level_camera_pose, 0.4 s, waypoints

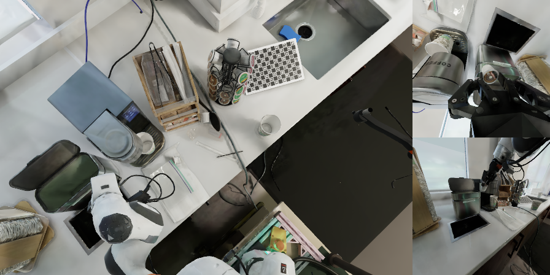R -349 903 7, -44 85 28, -56 -1 -83, 48. Camera 1188, 0 98 19, 100 -1 0
R413726252456585528444499417048

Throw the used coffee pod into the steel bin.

R395723254457585529442499418009
